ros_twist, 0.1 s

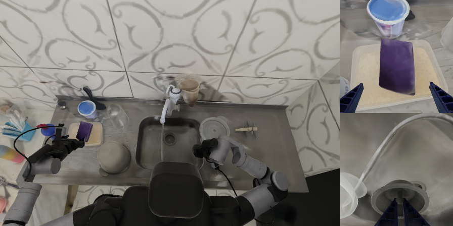R 340 -171 78, 23 16 -96, -57 82 0, 10. L 365 516 139, 77 -2 -64, -3 -100 0, 92. Camera 0 1 1128, 48 0 -88, 4 -100 2

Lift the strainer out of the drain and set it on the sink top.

right_twist: {linear: {x: -0.033, y: -0.040, z: 0.020}, angular: {x: 0.00, y: 0.00, z: 0.00}}
right_gripper: {position: 0.000}
left_twist: {linear: {x: 0.000, y: 0.000, z: 0.000}, angular: {x: 0.00, y: 0.00, z: 0.00}}
left_gripper: {position: 0.092}
